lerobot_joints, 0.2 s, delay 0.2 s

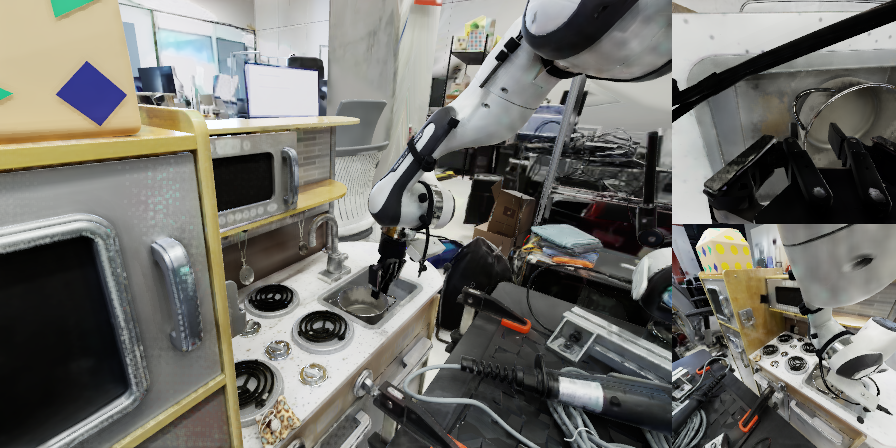R joints -33 69 9 -85 3 155 -32, 618 -254 65, 10 14 -99, 0 99 14, 35. Camera 228 382 539, 61 -70 -36, -75 -66 3
{"j1.pos": -33.0, "j2.pos": 68.9, "j3.pos": 9.3, "j4.pos": -84.7, "j5.pos": 3.2, "j6.pos": 155.1, "j7.pos": -32.2, "grip.pos": 41}

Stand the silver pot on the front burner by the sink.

{"j1.pos": -32.5, "j2.pos": 72.6, "j3.pos": 9.1, "j4.pos": -80.6, "j5.pos": 2.9, "j6.pos": 156.5, "j7.pos": -32.5, "grip.pos": 0}
